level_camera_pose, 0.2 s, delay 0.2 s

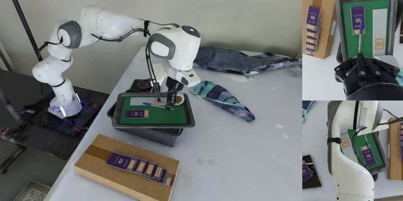R 79 530 599, -17 99 1, 9 1 100, 7. Camera 714, 0 64 77, 100 0 0
R520632400483599501509501600007

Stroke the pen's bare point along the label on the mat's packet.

R531635400500600500508500600000
